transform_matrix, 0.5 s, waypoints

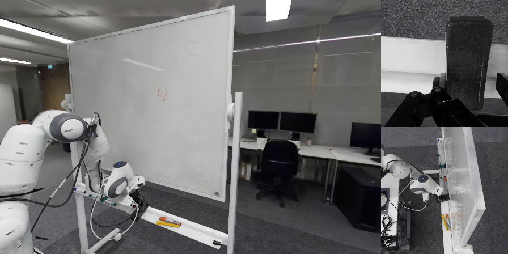R 546 -32 53, 36 1 -93, -7 100 -1, 60. Camera -181 -741 711, 89 44 -16, 44 -90 1
matrix: -0.929 -0.071 0.362 0.546 -0.071 0.997 0.013 -0.032 -0.362 -0.014 -0.932 0.053; gripper: 0.060

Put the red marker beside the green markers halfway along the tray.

matrix: -0.798 0.448 0.403 0.542 0.505 0.862 0.041 0.026 -0.328 0.236 -0.914 0.072
